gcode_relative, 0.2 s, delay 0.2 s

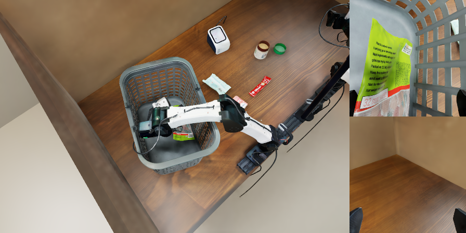R 209 -432 243, 74 -65 -18, -66 -75 0, 95. L 341 483 130, 37 -59 -72, -29 -81 51, 94. Camera -71 844 1190, 35 -30 -89, -65 -76 0

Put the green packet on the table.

T2 G91 G1 X0.4 Y-0.3 Z-0.4 A0.1 B0.0 C-0.2 S94.0
